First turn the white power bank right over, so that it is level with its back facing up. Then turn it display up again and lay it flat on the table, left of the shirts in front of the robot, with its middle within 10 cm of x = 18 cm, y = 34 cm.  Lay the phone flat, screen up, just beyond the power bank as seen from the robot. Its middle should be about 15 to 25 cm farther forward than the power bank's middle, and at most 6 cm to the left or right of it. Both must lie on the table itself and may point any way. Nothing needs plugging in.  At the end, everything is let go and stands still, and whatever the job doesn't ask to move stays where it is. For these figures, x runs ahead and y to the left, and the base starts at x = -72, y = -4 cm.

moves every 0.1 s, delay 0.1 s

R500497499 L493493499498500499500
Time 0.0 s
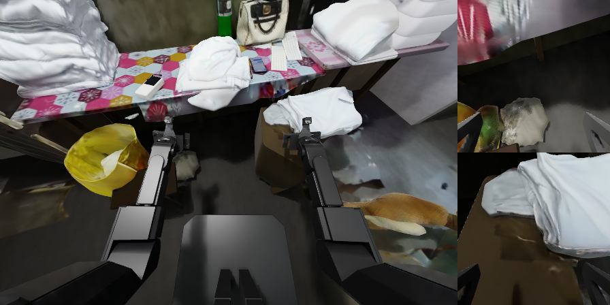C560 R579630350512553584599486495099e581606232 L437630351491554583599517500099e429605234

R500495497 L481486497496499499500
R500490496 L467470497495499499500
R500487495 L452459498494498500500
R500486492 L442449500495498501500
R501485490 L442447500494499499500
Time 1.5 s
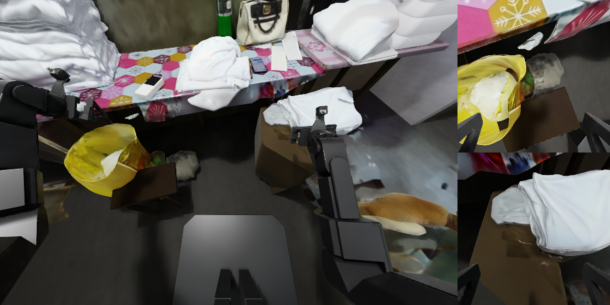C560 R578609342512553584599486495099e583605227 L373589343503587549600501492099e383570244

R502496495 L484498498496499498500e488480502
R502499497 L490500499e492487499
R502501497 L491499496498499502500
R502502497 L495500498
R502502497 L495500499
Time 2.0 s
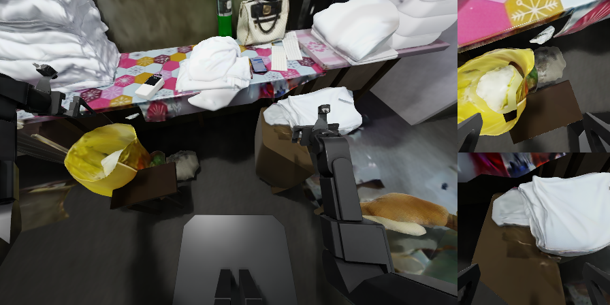C560 R578607341512552584599486495099e583605227 L368588342505589544600499491099e379563245

R502501497 L495499499
R502501498 L496499499
L497499499
L497499499
L498499500
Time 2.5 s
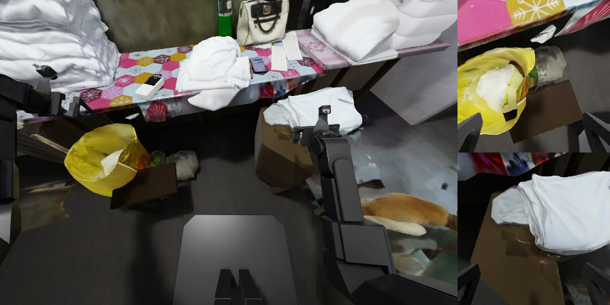C560 R578608341512553584599486495099e583605226 L368588342504590544600499492099e379563245

hold
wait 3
B504501495
B508502489
B511503485
B514504481
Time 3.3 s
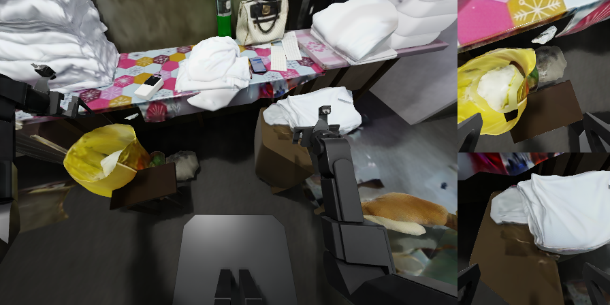C560 R582608337513553584599486494099e585605222 L371588341504590544600500491099e381562244

B515505480
B515505480
B515506480
B515506480
B515506480
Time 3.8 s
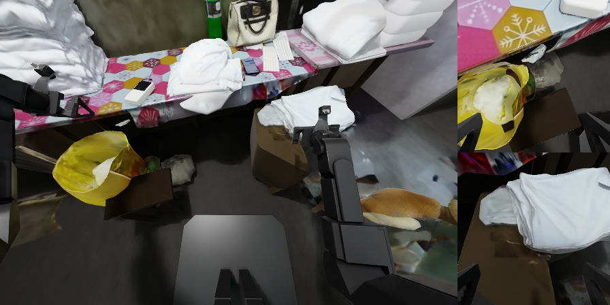C560 R579605339512553584599486495099e583603225 L367585341504590544600500492099e379560245

B516505480
B516505480
B516505480
B516505480
B515506480
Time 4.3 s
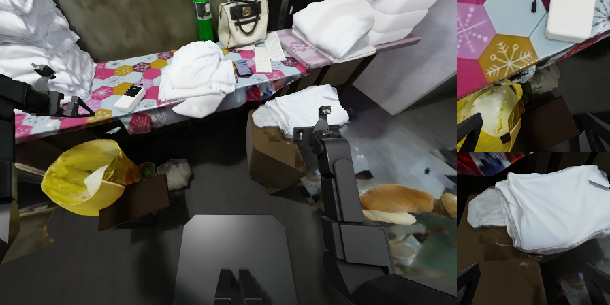C562 R577610334512553584599486495099e581607220 L365590336504590544600500492099e377565239

B515506480
B515506480
B515505480
B515505480
B515505480
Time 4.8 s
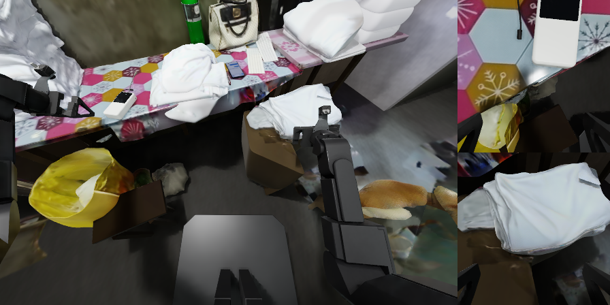C561 R577611339513553584599486494099e581608224 L365591341504590544600500492099e376565244

B515506480
B515506480
B515506480
B515506480
B515505479
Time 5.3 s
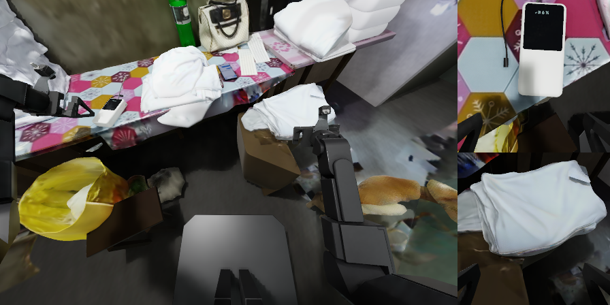C561 R580607340512553584599486495099e584605225 L368587341504590544600500492099e380562244

B515505480
B515505480
B515506480
B512505485
B508504491
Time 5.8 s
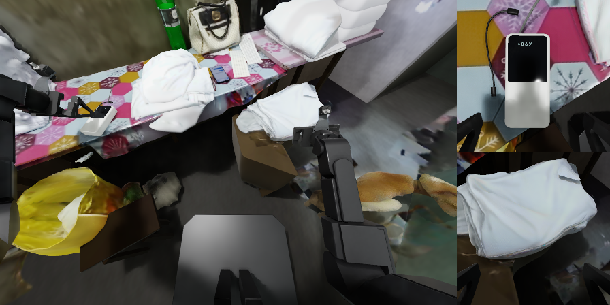C561 R579610340512553584599486495099e584607225 L367589341504590544600500493099e379564243

B505503495
hold
hold
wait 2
L497509502498499500500
L493518503496499501500
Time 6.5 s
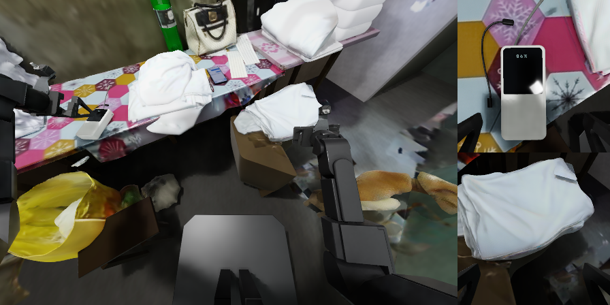C561 R578610340511553584599486496099e584607225 L366590340503590544600500494099e379564243

L491530506495499500500e497490510
L493538509495499499500e499491513
L494536505494499500500
L493526506497498500500
L500519507
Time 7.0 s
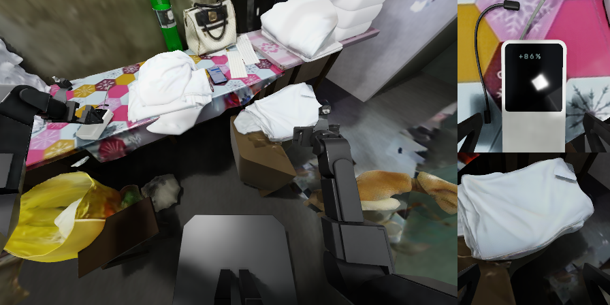C561 R578610340511553584599486496099e584607225 L362602343501592538600501495099e379562248

L505519506
L505513503
L503506501
L502501501e498496501
L502501501e498497501
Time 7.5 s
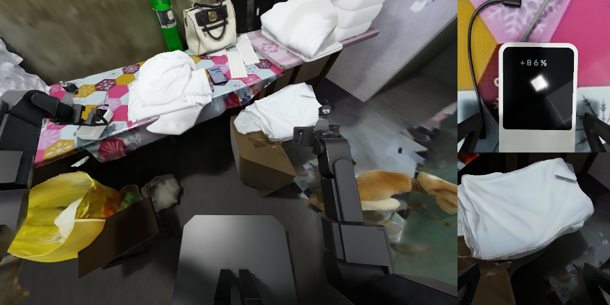C561 R578610340511553584599486496099e584607225 L363607345502592538600500496099e380562250

hold
L498498500
L498499500
hold
L498499500
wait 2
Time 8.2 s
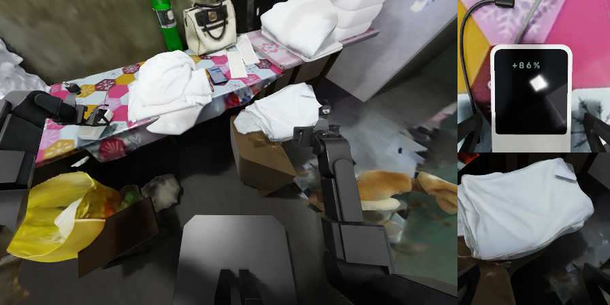C561 R578610340511553584599486496099e584607225 L364608345502593538600500495099e380562251

hold
hold
L500500500500500500460
L500500500500500500460
L500500500500500500464
L500500500500500500483
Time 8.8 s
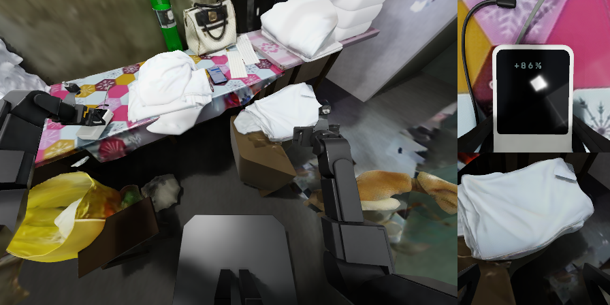C561 R578610340511553584599486496099e584607225 L363608345502593538600500495068e380562251

L500500500500500500483
L500500500500500500483
L500490499
L501480499
L501461499
L502444502503501501490
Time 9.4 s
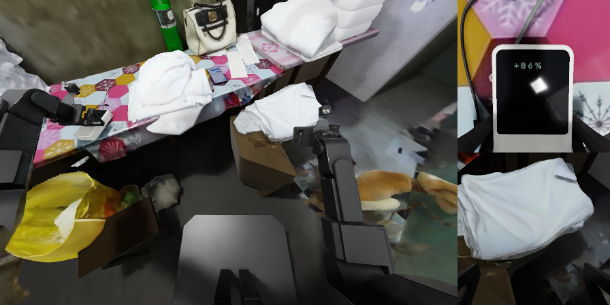C561 R578610340511553584599486496099e584607225 L364606343503594533600499496068e379561250

L502430512514501501490e486479490
L503425519523501501490e486480486
L504439520527502503490
L509455524532502500490
L513468521531502499490
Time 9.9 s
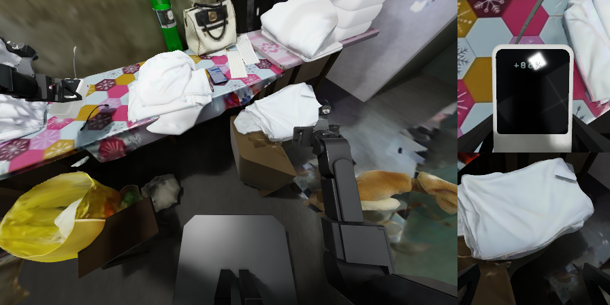C561 R578610340511553584599486496099e584607225 L363578350502579561600500496068e375555245

L513470519530501499490
L514462517531502498490
L513454514533502498490
L510449507533501499490
L509445503532501498490
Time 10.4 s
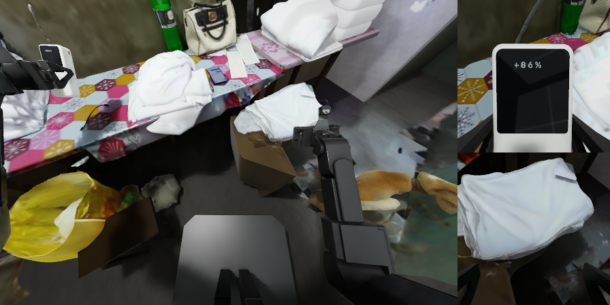C561 R578610340511553584599486496099e584607225 L366561359504536593600500496068e378563241

L509442499532501499490
L508442497533501499490
L507443490533501498490
L506444486533501498490
L505443481533501499490
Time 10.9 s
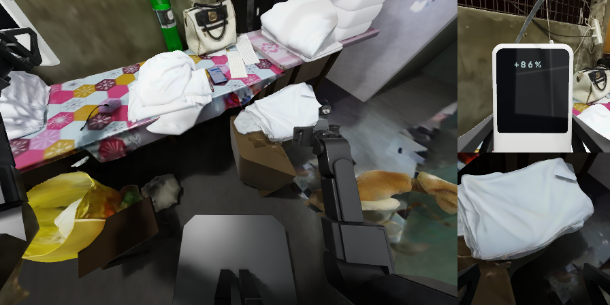C561 R578610340511553584599486496099e584607225 L368535358504481598600500496068e383571241

L504442479533501498490
L502442474534500498490
L501446470535500498490
L500456464534500498490
L499463462532500498490
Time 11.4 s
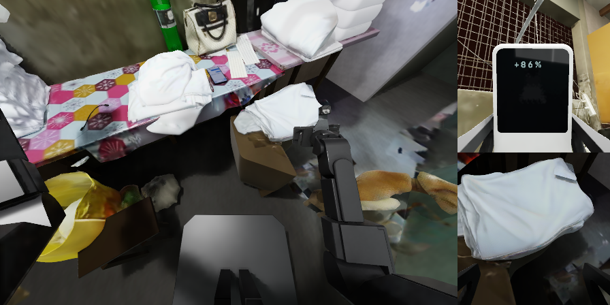C561 R578610340511553584599486496099e584607225 L368510346504430571600501495068e388576246

L498470458532500498490
L498472456532500498490
L497478455532500497490
L498483454532500497490
L498492453532500497490
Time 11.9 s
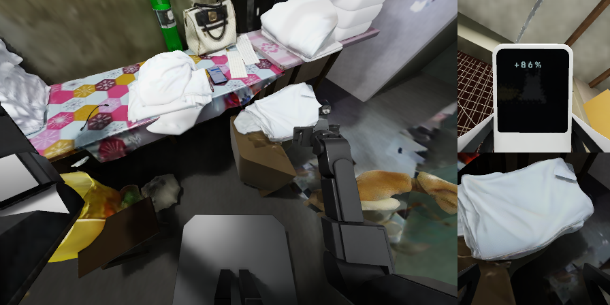C561 R578610340511553584599486496099e584607225 L367497324502403522600501495068e394580251

L498498452532500498490
L497501456528500498490
L497502460526500498490
L500501469520500499490
L500500478515500499490
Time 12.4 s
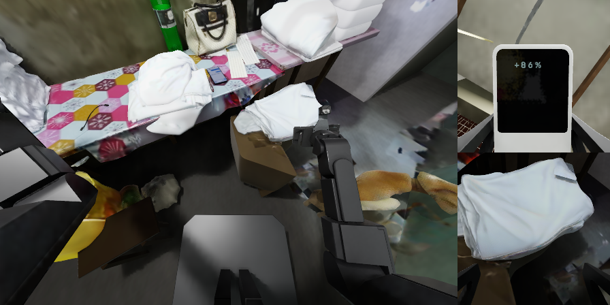C561 R578610340511553584599486496099e584607225 L366497302499404471600500495068e398582256

L502500489508500499490
L502499496
L503499499
L503499498
L503498498
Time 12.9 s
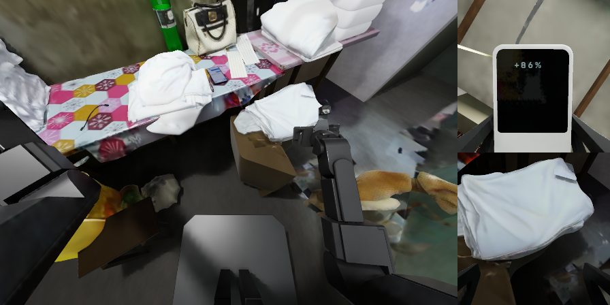C561 R578610340511553584599486496099e584607225 L365498298498407463600500495068e400582258

L503498498
L503498498
L502498498
hold
hold
hold
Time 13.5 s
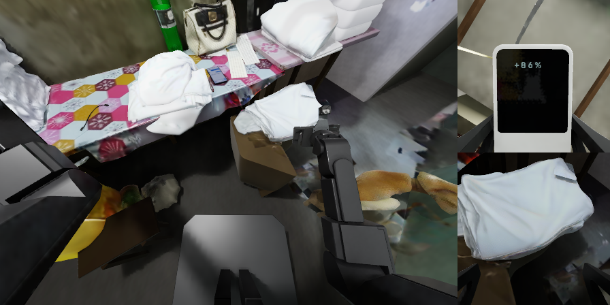C561 R578610340511553584599486496099e584607225 L366497297498408462600500495068e400582259

hold
L501500509494500501490
L501499517489500501490
L501500529482500501490
L502500539476500501490
L503502547471501502490
L502502549469500503490
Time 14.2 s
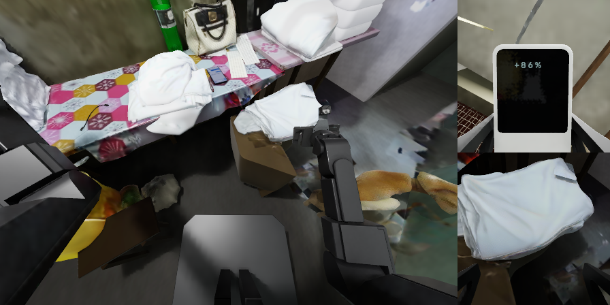C561 R578610340511553584599486496099e584607225 L367495311498401488600499495068e399582258

L501507548468500503490
L501511546469500503490
L502519545469500503490
L503522543469500503490
L503527540469500503490
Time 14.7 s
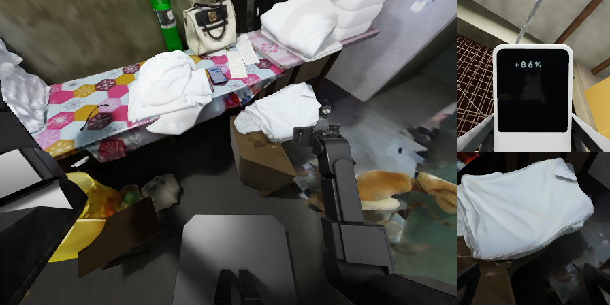C561 R578610340511553584599486496099e584607225 L368500337501411545600499495068e394579253

L503529537470500503490
L503533532470500503490
L502536528470501503490
L503541522471501503490
L500545519471500503490
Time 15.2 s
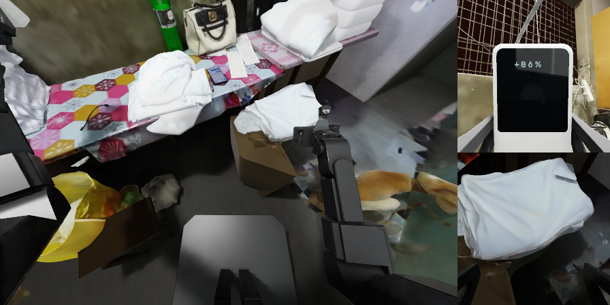C561 R578610340511553584599486496099e584607225 L370518356505449586600499494068e388575249

L500548516470500503490
L499548514470500503490
L496548508471499503490
L494551505470499502490
L493552500470499502490
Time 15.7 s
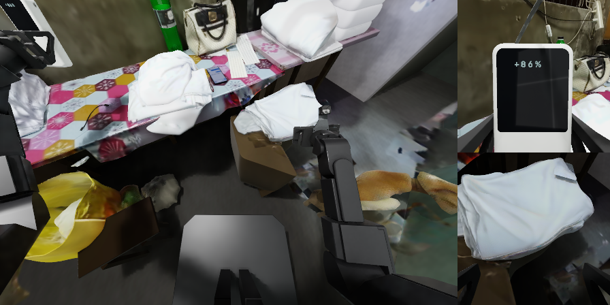C561 R578610340511553584599486496099e584607225 L371544364506503600600500494068e384570246

L492551499470499502490
L491544495470499502490
L489537493471499502490
L487528487472499502490
L486527483472499502490
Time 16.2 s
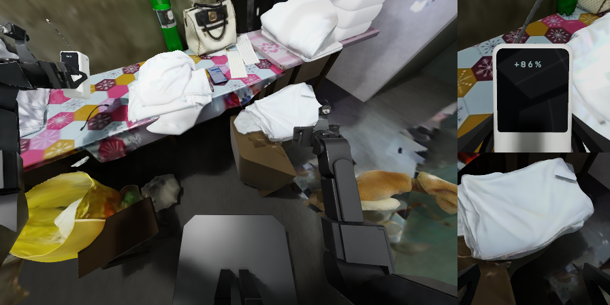C561 R578610340511553584599486496099e584607225 L371570362506557582600500493068e380563248

L485526481471499502490
L486526480471498502490
L486533482475498502490
L487543483478498502490
L488549489486498501490
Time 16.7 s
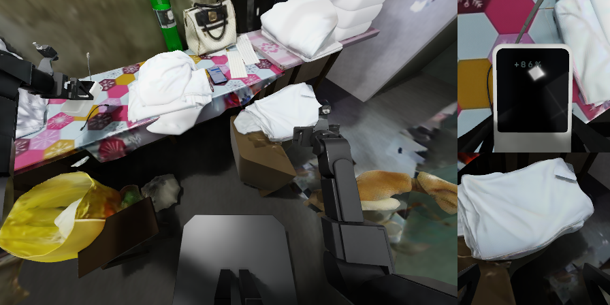C561 R578610340511553584599486496099e584607225 L368585352502589545600501493068e379556254

L493548498495498499490
L499540500
L499536497497499499490e502502502
L496529495497499500490e499499500
L494523493497499500490
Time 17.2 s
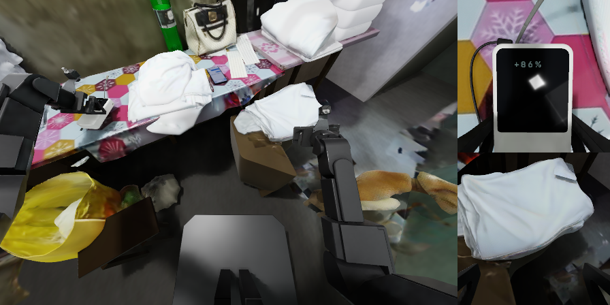C561 R578610340511553584599486496099e584607225 L367602353502592538600501494068e380558257

L492513495
L494512496
L496510496
L497508495
L497505496
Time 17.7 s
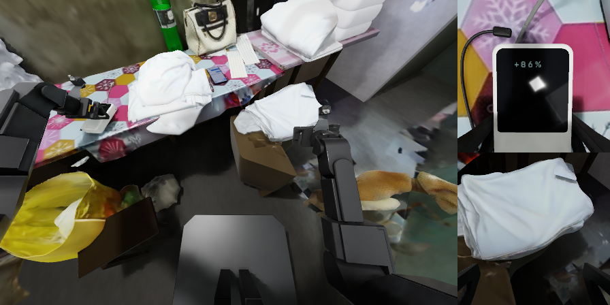C561 R578610340511553584599486496099e584607225 L365606352502593538600500494068e381557257

L498506496
L498506497
L498506497
L498506496
L498505497
L499503498
L499502499
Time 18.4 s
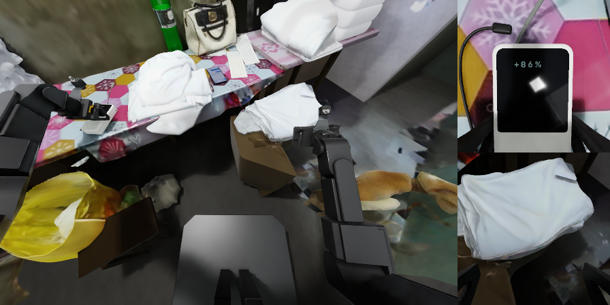C561 R578610340511553584599486496099e584607225 L365607351502593537600500495068e381557257

hold
hold
L500501499500500500530
L500501499500500500530
L500500500500500500524
L500501499499500500505
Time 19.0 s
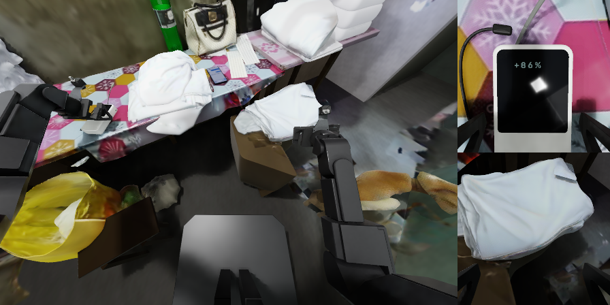C561 R578610340511553584599486496099e584607225 L365607352502593538600500495094e380557257

hold
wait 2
L500490499502500500500
L500481498
L500465495505500500500
L498455493507500500500
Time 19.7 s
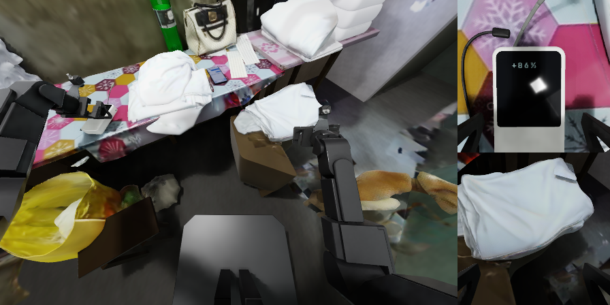C561 R578610340511553584599486496099e584607225 L366603351502592539600500495096e380557256

L499445491509501501500
L501439493510500501500
L513438497510499501500
L523441502510497501500e491486489
L541455511509496501500e498493502
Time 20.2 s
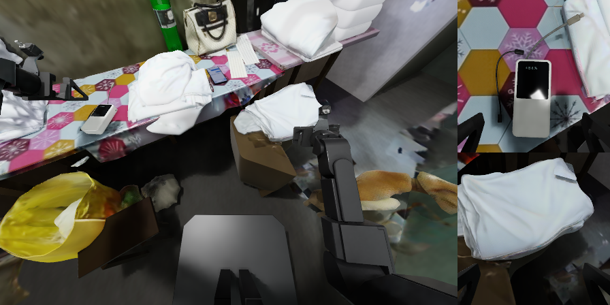C561 R578610340511553584599486496099e584607225 L367577349501586552600499500096e375553248

L549466515507494504500
L562478525507494502500
L573489531506496500500
L572497531505495499500e523509543
L567496529505493499500e523502544
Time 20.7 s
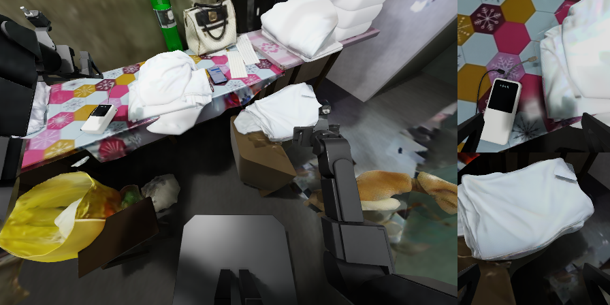C561 R578610340511553584599486496099e584607225 L388567357488580558598501518096e381556258

L563494527503493502500
L566495529503494499500
L569497530504494499500
L563499528503492499500e540494548
L554501525501493499500e536487543
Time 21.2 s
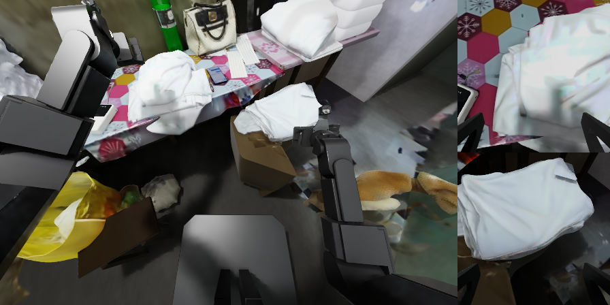C561 R578610340511553584599486496099e584607225 L417564370476576561594501535096e396559279

L545498523501493502500
L535500518501494500500
L530502515500496500500
L514502508e510489512
L505500504e501489506
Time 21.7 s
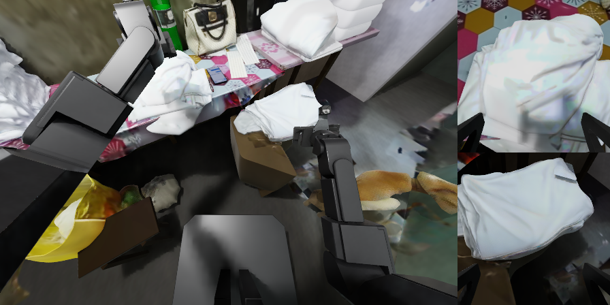C561 R578610340511553584599486496099e584607225 L435565379470574560589500545096e410555294

L499496501
L494497500
L494496501
L495496501
L497497501
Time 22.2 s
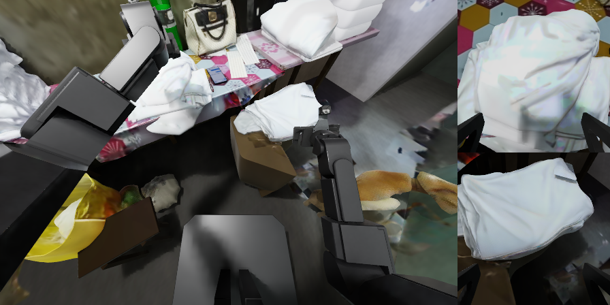C561 R578610340511553584599486496099e584607225 L437565379470575559590501545096e411553295

L498499500
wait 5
B504503495
B509505489
B513506484
B516508481
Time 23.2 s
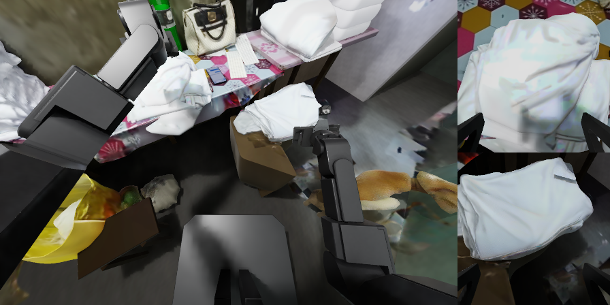C560 R577604342512553584599486495099e582602228 L435559382470574560589500545096e410547298

B517508480
B517509480
B517509480
B517509480
B517509480
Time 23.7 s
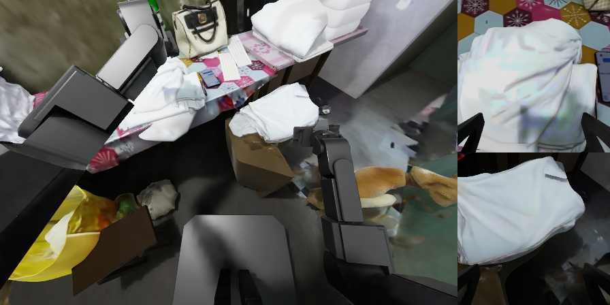C560 R580608339512553584599486495099e584605225 L438563380470574560590501544096e412551296

B517508480
B517508480
B517508479
B516509479
B516509479
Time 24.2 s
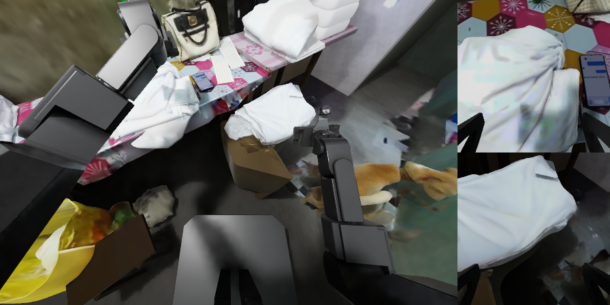C561 R580609339511553584599486496099e586606225 L438564379469574559589501545096e413552294

B516509480
B517509480
B517509480
B517509480
B517509480
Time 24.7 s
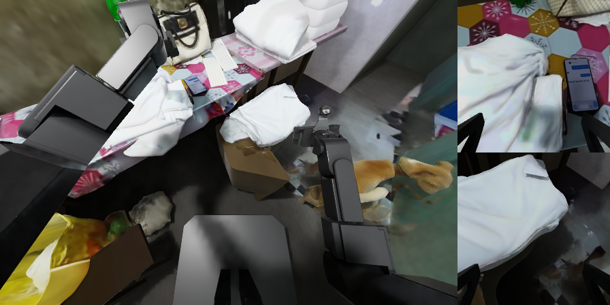C560 R578608339512553584599486495099e583605225 L436563380470574560590501544096e410551296

B517509480
B517508479
B517508479
B517508479
B517508480
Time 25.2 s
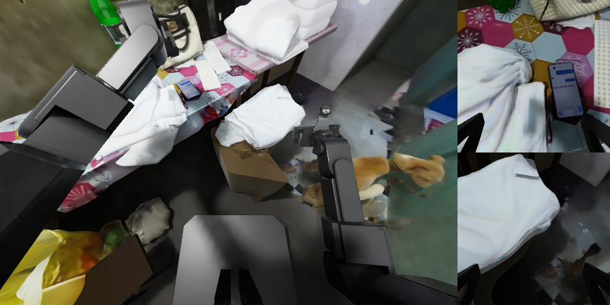C560 R580608338512553584599486495099e584606223 L438563379470574560590501544096e412551295

B517508480
B517508480
B517508480
B517508480
B517508480
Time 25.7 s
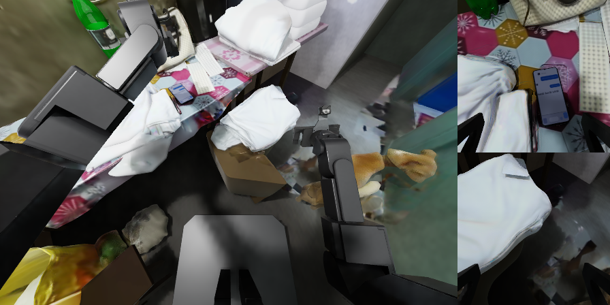C560 R580610338512553584599486495099e584607224 L438565380470574560590501544096e412553296

B517507480
B518507480
B518507480
B514505485
B510503491
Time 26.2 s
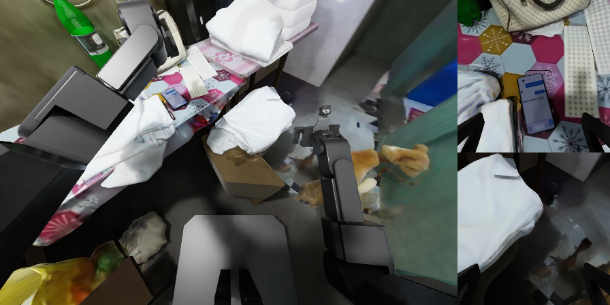C561 R579605342512553584599486495099e584602228 L437560382470574560589501545096e412548298

B506502495
hold
hold
hold
hold
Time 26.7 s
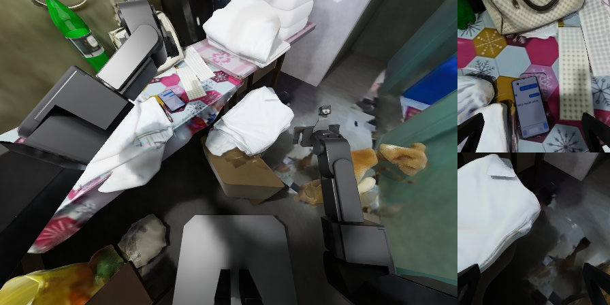C561 R580608339512553584599486496099e585605224 L438563379469574560589501545096e413551295

hold
L497508503498498498492
L494516506495497496492
L489531511491494494495
L488538514490492493500e512497509
L486550515486490491500e517496512
L481550516485488493500
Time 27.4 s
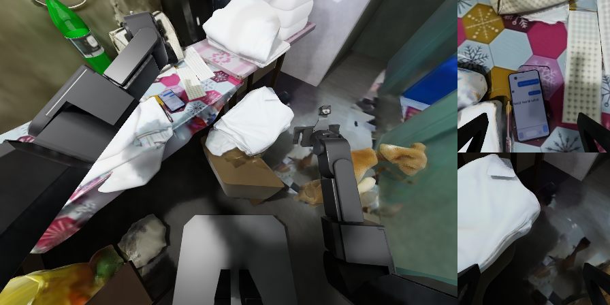C561 R580608339512553584599486496099e585605224 L434576383473583548585498552088e416552296

L488546513487489491500
L492542508489491493500
L494533503492493495500
L497525501493494495500
L500511502497497497500
